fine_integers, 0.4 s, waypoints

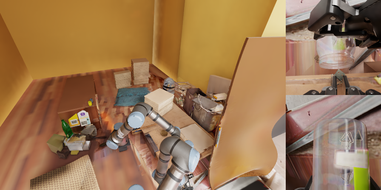R 488 -219 -54, 55 26 -80, -84 22 -50, 77. L 473 -155 18, 1 0 -100, -100 -7 -1, 13. Camera -69 -676 1210, 26 80 -54, 95 -30 0
48815,-21918,-5442,-16359,18965,-2211,7656,47268,-15487,1753,-22965,21400,-92,1302

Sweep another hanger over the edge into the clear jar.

48818,-21916,-5447,-16380,18950,-2200,3637,46525,-10498,8469,-23077,21314,-31,2299
